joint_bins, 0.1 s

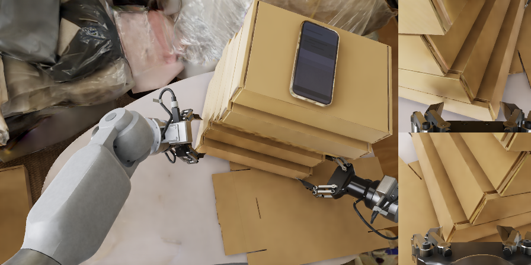R joints -84 46 20 84 2 7 -27, 361 -296 37, 57 46 -69, 77 -59 24, 81. L joints 46 -68 11 -73 15 1 42, 444 -23 37, 24 -69 -69, -97 -8 -25, 82. Camera 158 211 858, 33 -25 -91, -9 -97 23

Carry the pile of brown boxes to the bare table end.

127 127 129 130 128 127 128 217 128 129 128 126 127 129 128 224
